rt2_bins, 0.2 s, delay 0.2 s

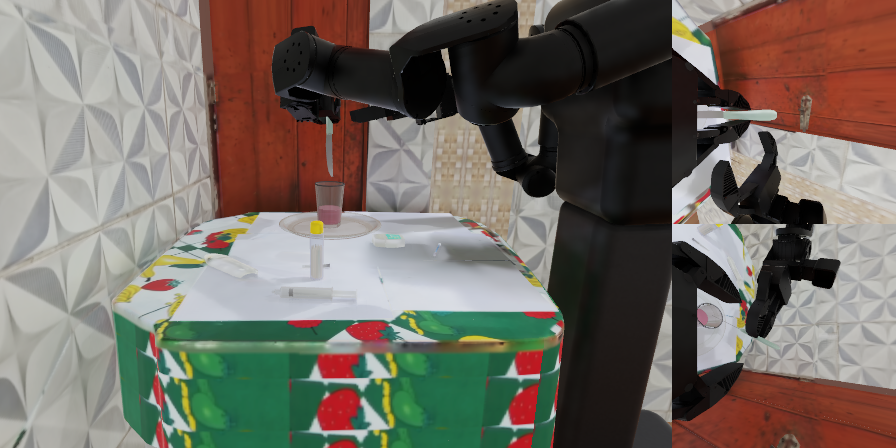R 473 -221 251, 96 15 -24, 16 -99 0, 94. L 517 -211 253, -16 -95 -27, -99 14 10, 17. Camera 425 773 259, 7 -97 -25, -100 -7 1

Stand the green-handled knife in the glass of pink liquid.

0 128 128 128 128 128 128 0 128 132 107 128 128 128 255
